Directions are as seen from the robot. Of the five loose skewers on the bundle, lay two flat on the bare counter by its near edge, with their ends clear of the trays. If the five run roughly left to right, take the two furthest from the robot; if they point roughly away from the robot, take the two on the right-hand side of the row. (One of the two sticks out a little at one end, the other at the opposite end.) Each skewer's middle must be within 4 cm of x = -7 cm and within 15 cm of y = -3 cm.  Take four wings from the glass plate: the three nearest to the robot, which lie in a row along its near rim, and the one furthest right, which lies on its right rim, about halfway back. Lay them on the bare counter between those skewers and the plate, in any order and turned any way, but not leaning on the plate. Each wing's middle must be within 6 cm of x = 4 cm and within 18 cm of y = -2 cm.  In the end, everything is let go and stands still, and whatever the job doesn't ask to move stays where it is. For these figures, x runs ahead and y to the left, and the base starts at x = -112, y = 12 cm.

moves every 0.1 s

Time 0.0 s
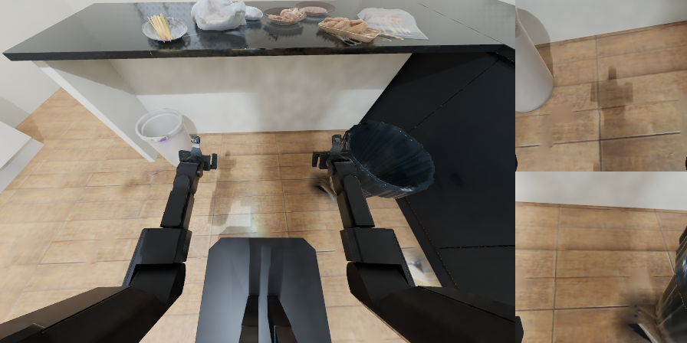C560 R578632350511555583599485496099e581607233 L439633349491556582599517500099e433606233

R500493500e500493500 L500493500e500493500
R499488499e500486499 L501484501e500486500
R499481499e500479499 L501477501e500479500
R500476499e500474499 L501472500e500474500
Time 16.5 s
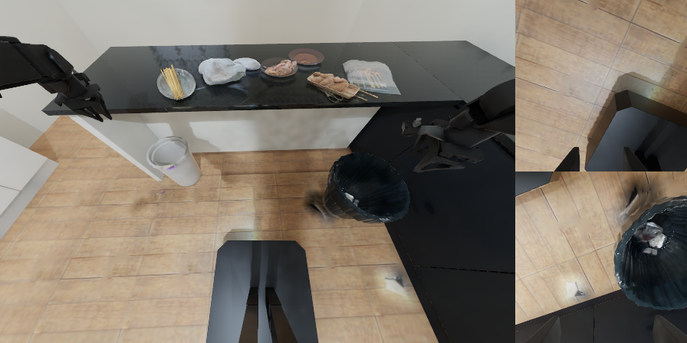C560 R608584308501600501534499594055e645527242 L364590359500600500592500540025e392510292

B520496500
B520496500
B520497500
B520497500
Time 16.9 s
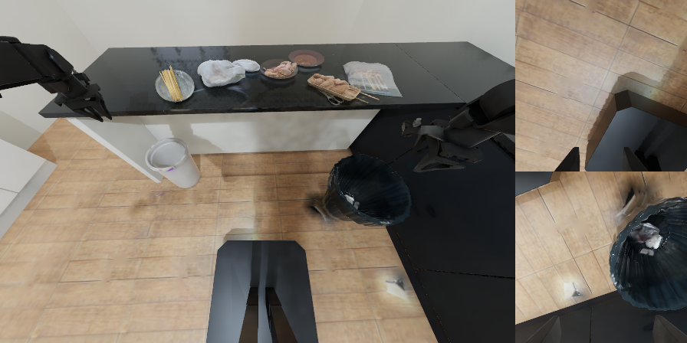C560 R608584304501600501535499594055e644528239 L365590357500600500592500540025e392510290

B520497500
B520496500
B520496500
B520496500
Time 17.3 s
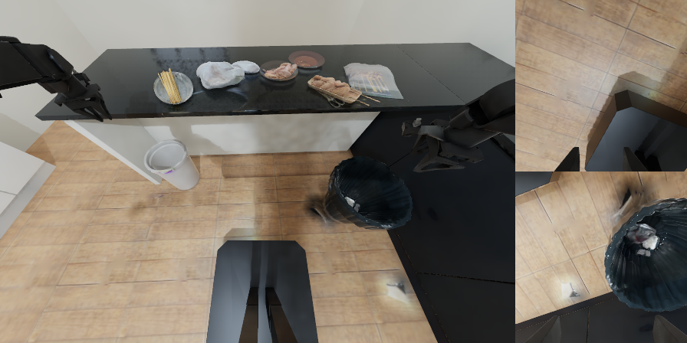C560 R608584303501600501533499594055e646527237 L365589352500600500591500541025e393509286

B520496500
B520496500
B520497500
B521497500
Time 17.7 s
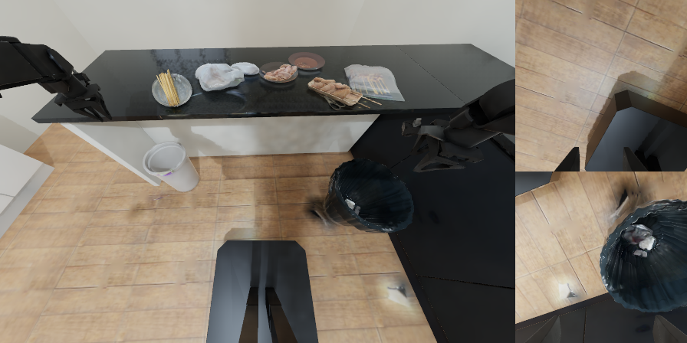C561 R608588305501600501534499594055e646532239 L365594355500600500591500540025e393514289

B521497500
B521496500
B520496500
B520496500
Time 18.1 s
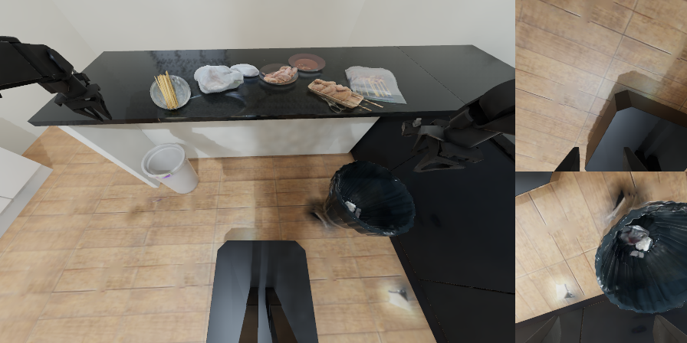C560 R605584308501600501534499594055e642527243 L362590360500600500592500540025e389510293

B520496500
B520496500
B520496500
B520497500
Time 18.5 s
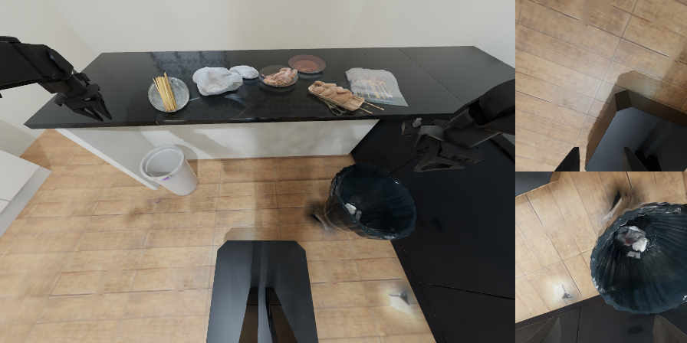C560 R608588305501600501533499594055e646531239 L365593353500600500591500541025e393513287

B520497500
B520497500
B520496500
B520496500
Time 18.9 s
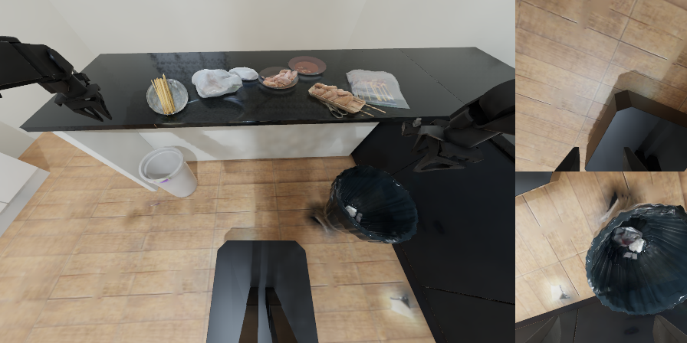C561 R607587304501600501534499594055e644530239 L363593354500600500591500541025e391513288

B520496500
B520496500
B520497500
B520497500
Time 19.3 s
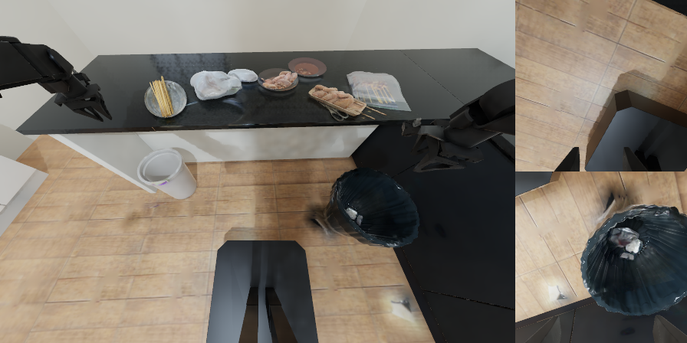C560 R612583303501600501533499594055e650527238 L368589353500600500591500541025e396509286

B520497500
B520496500
B520496500
B520496500
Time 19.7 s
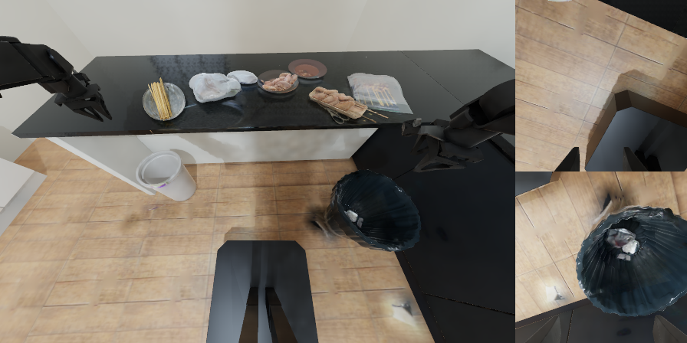C560 R608585306501600501533499594055e645528240 L364590355500600500591500541025e392510289

B520496500
B520496500
B520496500
B521496500
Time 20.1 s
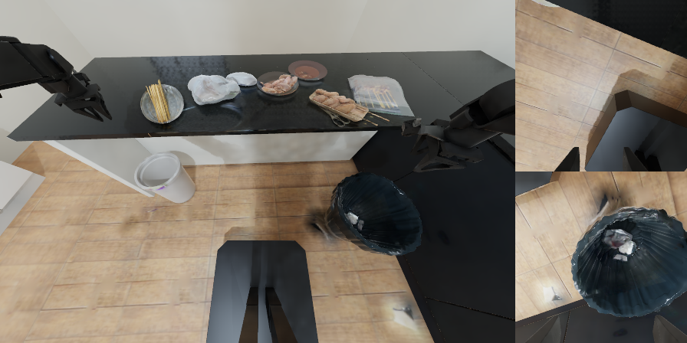C561 R608584305501600501533499594055e646527239 L364589354500600500591500541025e392509288

B521497500
B521497500
B520497500
B520496500
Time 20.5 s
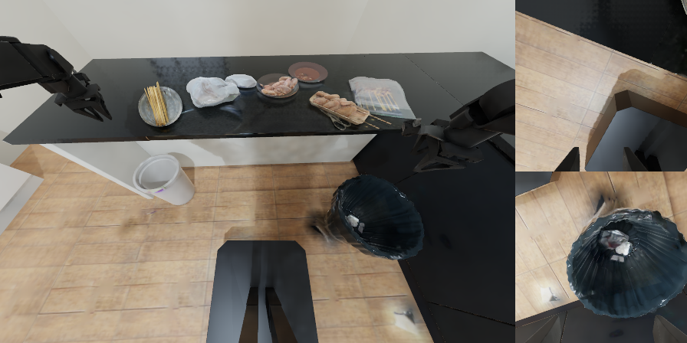C560 R609584304501600501533499594055e647527239 L366589354500600500591500541025e394509287

B520496500
B520496500
B520496500
B520496500
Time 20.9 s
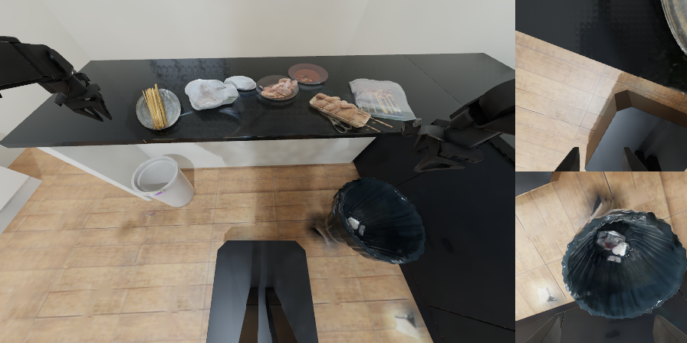C560 R609585304501600501534499594055e646528239 L365591354500600500591500541025e393511288

B520497500
B520497500
B520497500
B520496500
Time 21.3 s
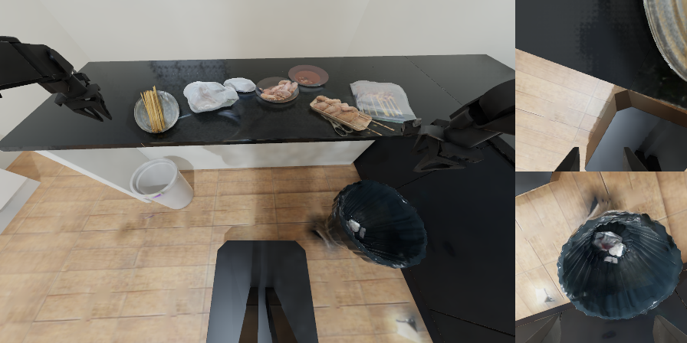C561 R608583305501600501533499594055e645527240 L364589354500600500591500541025e392509288

B520496500
B520496500
B520496500
B520496500
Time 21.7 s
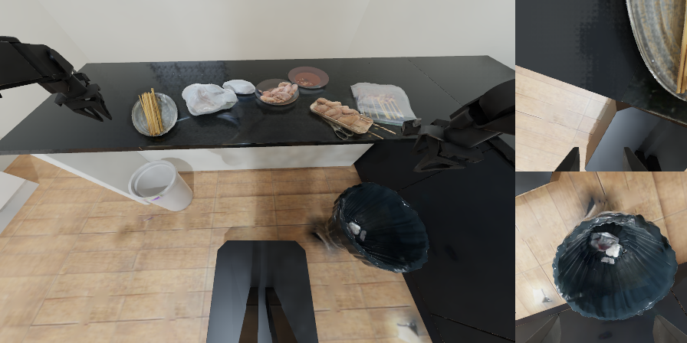C560 R607584305501600501533499595055e645527240 L363590352500600500591500542025e392510286

B521496500
B521497500
B521497500
B520497500
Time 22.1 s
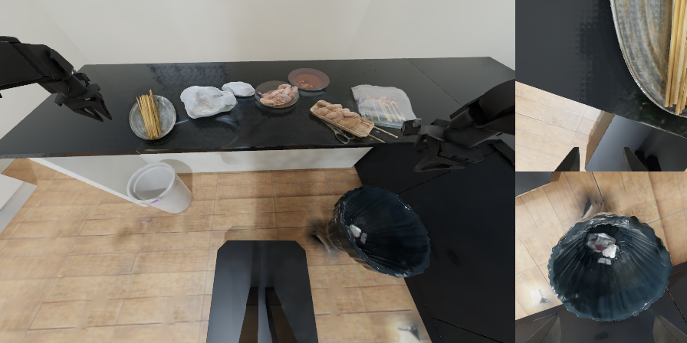C561 R607584305501600501533499594055e645527239 L364590354500600500591500541025e392510288

B520496500
B520496500
B520496500
B520496500
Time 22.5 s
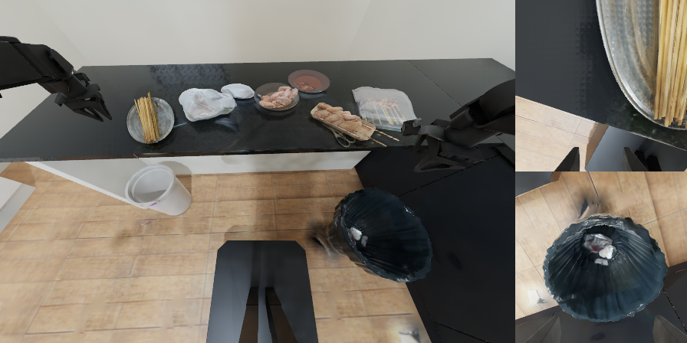C560 R609582306501600501534499594055e647525240 L366587356500600500591500541025e394507290

B520496500
B520496500
B520497500
B520497500
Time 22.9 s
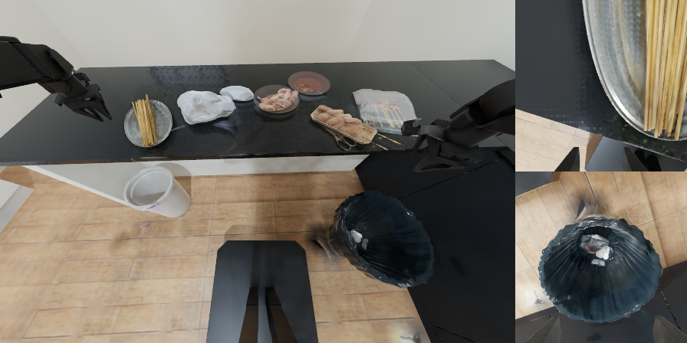C560 R609586305501600501534499594055e646529239 L365592357500600500592500540025e393512290

B520497500
B520496500
B520496500
B520496500
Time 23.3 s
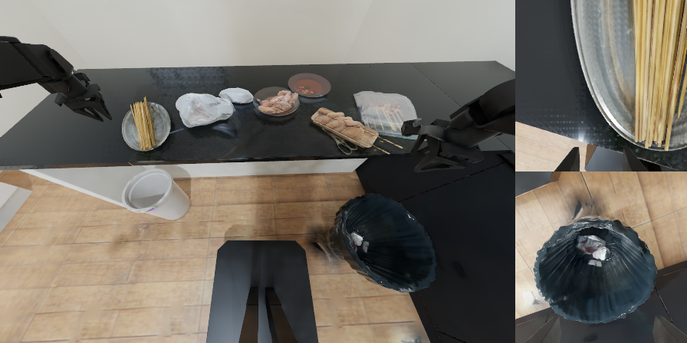C561 R611583304501600501534499594055e648526239 L367589355500600500592500540025e395509289

B520496500
B520496500
B520497500
B520497500
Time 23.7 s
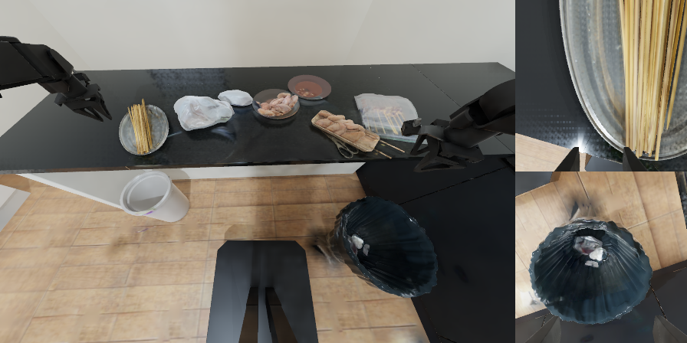C560 R608584302501600501534499594055e645527236 L365590353500600500592500540025e392510286

B520497500
B521496500
B521496500
B521496500
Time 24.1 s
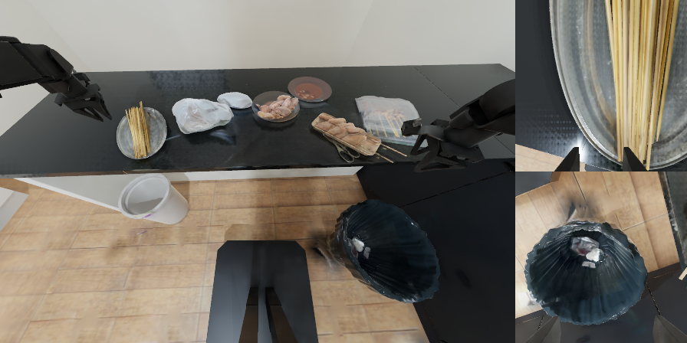C560 R607582306501600501534499594055e645525241 L364587356500600500591500541025e392507289

B520496500
B520496500
B520496500
B520497500
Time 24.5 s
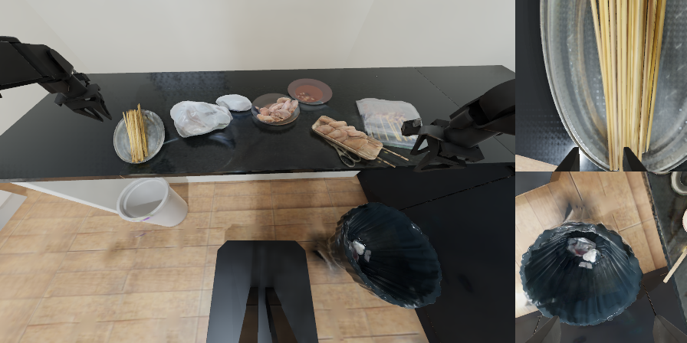C560 R605585304501600501534499594055e643528239 L362590354500600500591500541025e390510288

B520497500
B520497500
B520496500
B520496500
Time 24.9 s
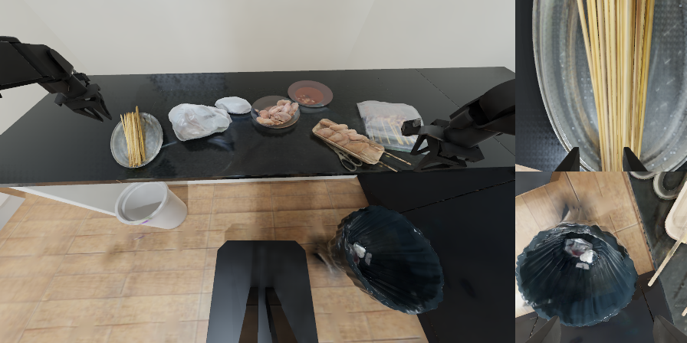C560 R608584306501600501534499594055e645527240 L364590356500600500591500540025e392510290

B520496500
B520496500
B520496500
B520496500
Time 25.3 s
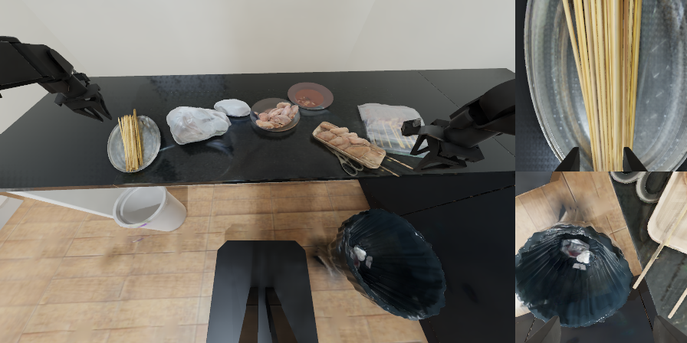C561 R608584304501600501534499594055e645527238 L364590354500600500591500541025e392510287

B520497500
B520497500
B520497500
B521496500
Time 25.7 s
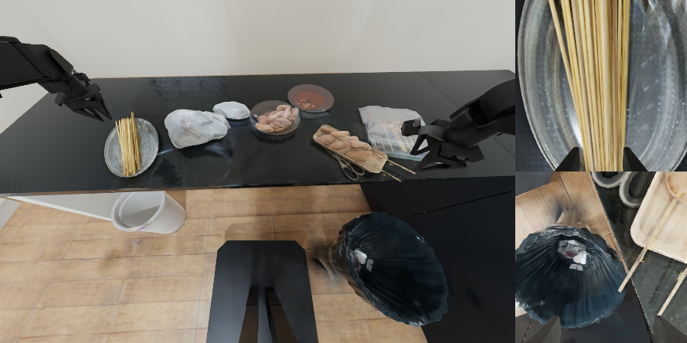C560 R611588307501600501534499594055e648531242 L367593357500600500591500541025e395514291

B521496500
B521496500
B520496500
B520496500
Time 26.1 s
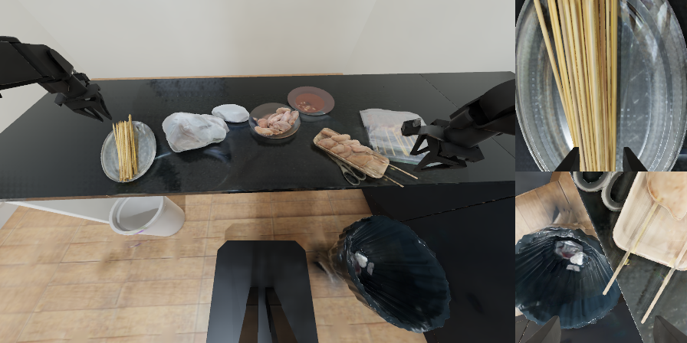C561 R609582306501600501533499594055e647526240 L366588355500600500591500541025e394508289

B520496500
B520497500
B520497500
B520497500
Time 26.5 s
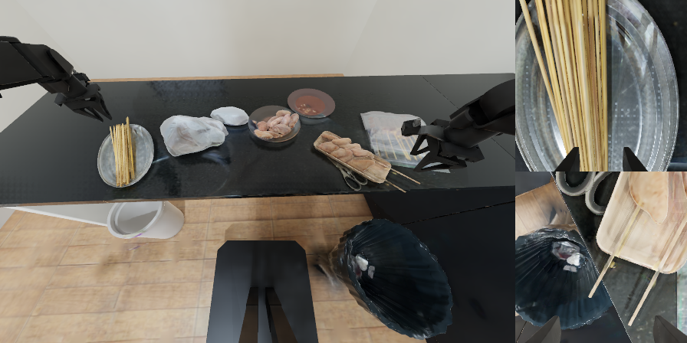C560 R609584306501600501533499594055e647527241 L365590355500600500591500541025e393510289

B520496500
B520496500
B520496500
B520496500
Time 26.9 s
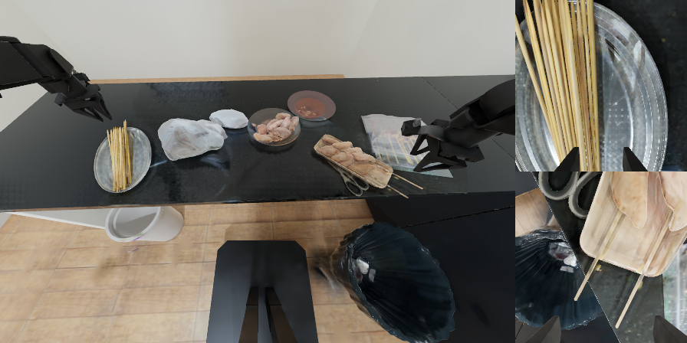C560 R608583305501600501533499594055e646526240 L364589354500600500591500541025e392509288

B520497500
B520497500
B520497500
B520496500
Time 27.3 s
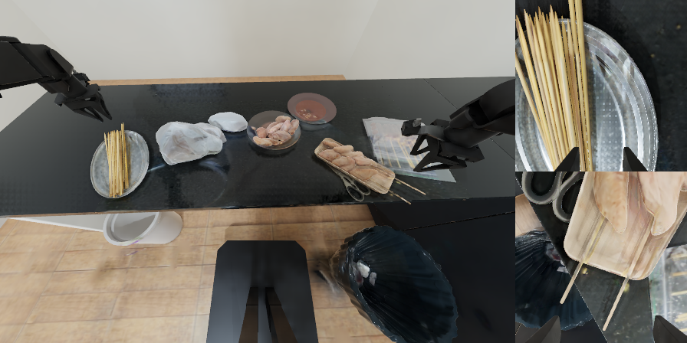C560 R607584307501600501534499594055e644527242 L363590358500600500591500540025e391510291

B515497500
B510497500
B506498500
hold
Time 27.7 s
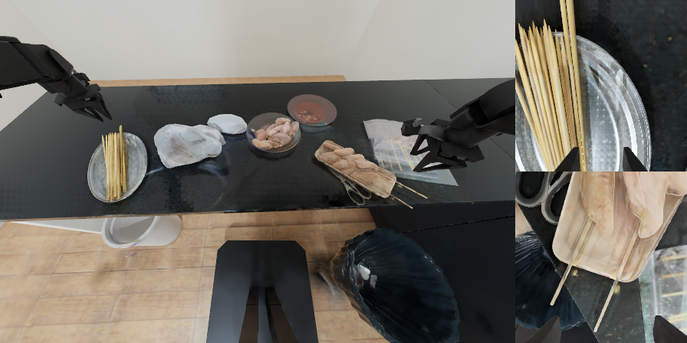C560 R607584305501600501534499594055e644528240 L364590355500600500591500541025e391510289

hold
hold
hold
L498509493500500500485
L497519486500499500485
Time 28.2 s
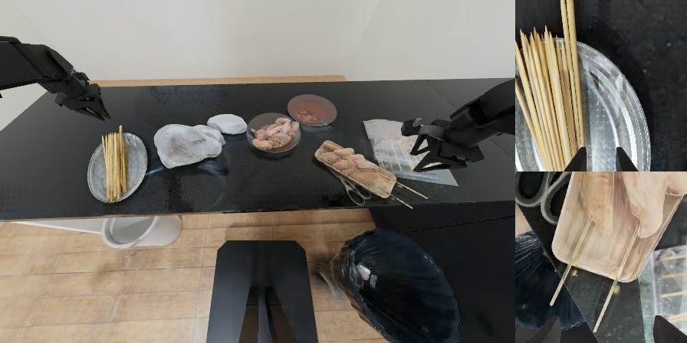C560 R607584305501600501534499594055e644528240 L363590356499600501591500541017e391510289

L495527477499498499493
L494531472498498498500e479516479
L495529474497498499500e481519481
L501524483499498497500
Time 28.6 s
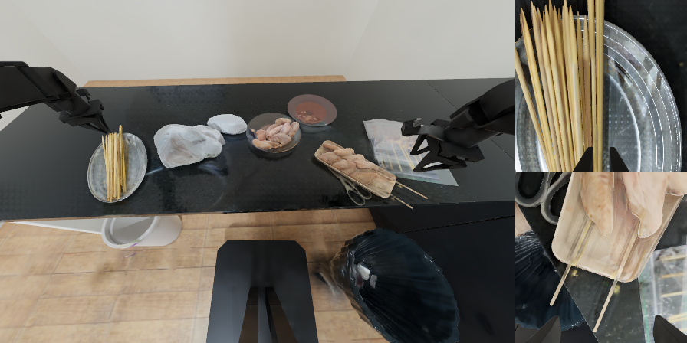C560 R607584305501600501534499594055e644528240 L360600348498600501590501544009e385515283

L503517490
L502516491
L500516490
L499513490e494511493
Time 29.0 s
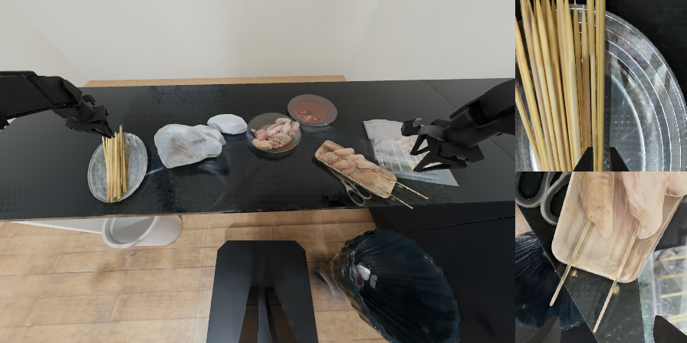C560 R607584305501600501534499594055e644528240 L361604347499600501590501543009e385517282

L500511492e494510493
L500511494
L500511494
L501512495
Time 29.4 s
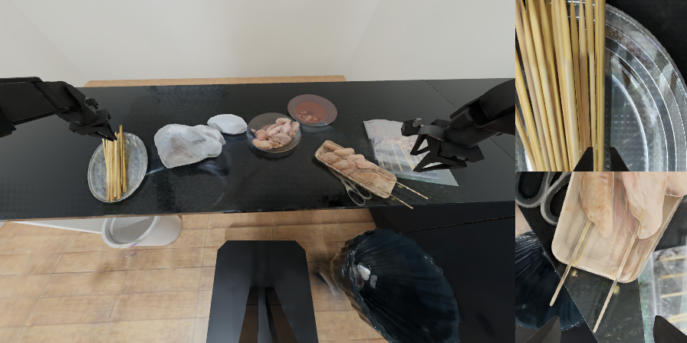C560 R607584305501600501534499594055e644528240 L361606346499600501590501543009e384519281

L502510496
L502508497
L502505497
L502505497
L502505497
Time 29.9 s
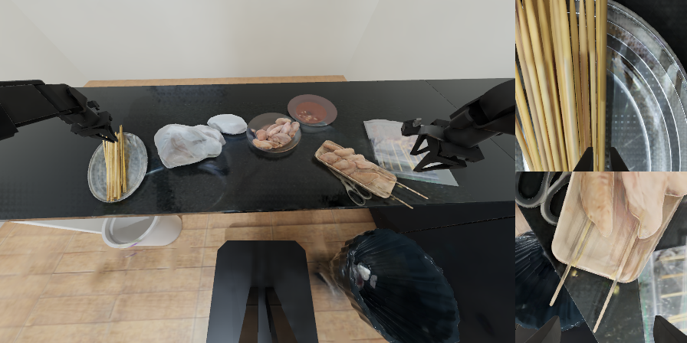C560 R607584305501600501534499594055e644528240 L361608345499600501590500544009e384520281

L501504498
L501503498
hold
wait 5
L500503500
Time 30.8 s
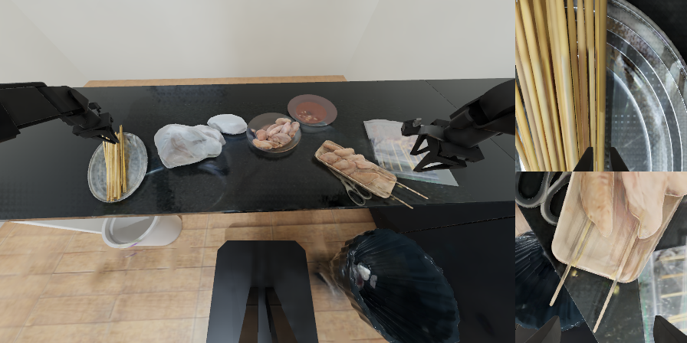C560 R607584305501600501534499594055e644528240 L362609345500600500590500544009e384521281

L501506500
L501507500
L501506501
L501506503
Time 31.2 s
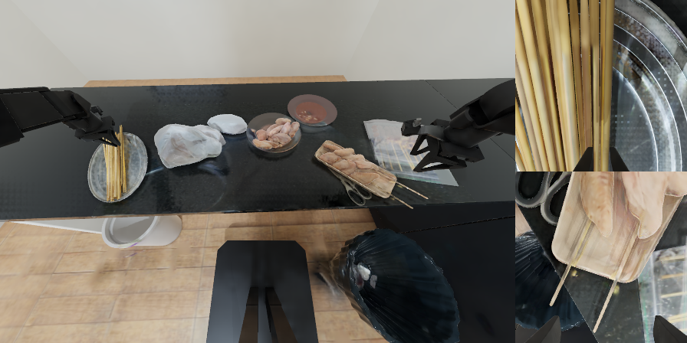C560 R607584305501600501534499594055e644528240 L361612344500600500590500544009e384522281

L502505504
L503504505
L503501505
L502500504
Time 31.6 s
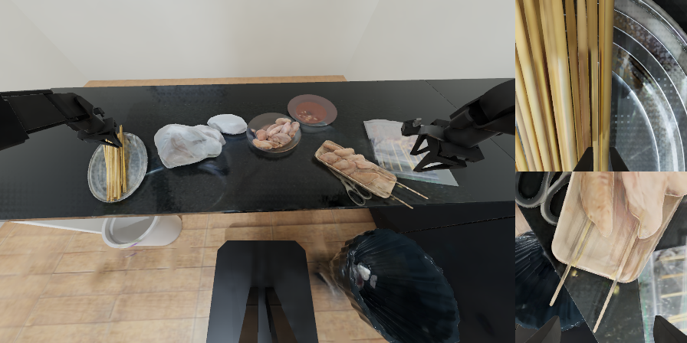C560 R607584305501600501534499594055e644528240 L362613344500600500590500544009e385523282

L502499504
L502499504
L502500504
L502500503
L502500503
L502499502
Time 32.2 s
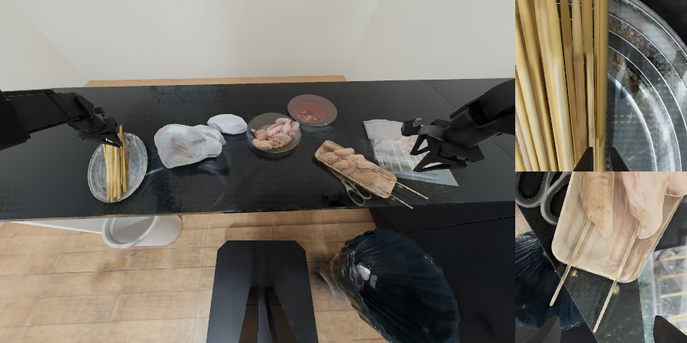C560 R607584305501600501534499594055e644528240 L362613344500600500590500544009e385524282

L500499501
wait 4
L500500500
L500501500
L500503500
L500505500
L501506499
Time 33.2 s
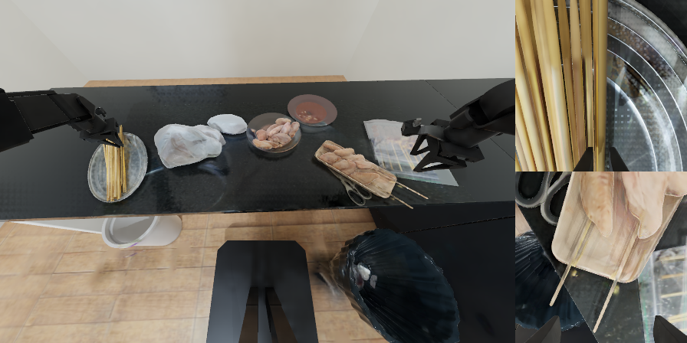C560 R607584305501600501534499594055e644528240 L362615345500600500590500544009e386524283

L501505499
L500503500
L500502500
L501502499
